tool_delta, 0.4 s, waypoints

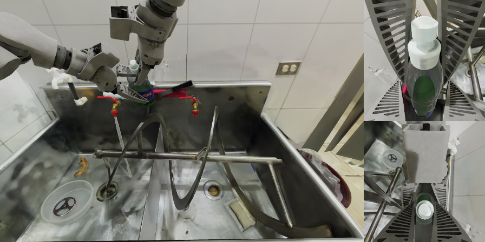R -153 166 494, -46 76 46, -20 -59 78, 43. L -152 226 537, 61 56 56, 20 57 -79, 110. Base. Camera 838, 0 58 81, 100 1 0

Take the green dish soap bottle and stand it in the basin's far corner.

R500501500500500500457 L498499500500500500441 B500500500
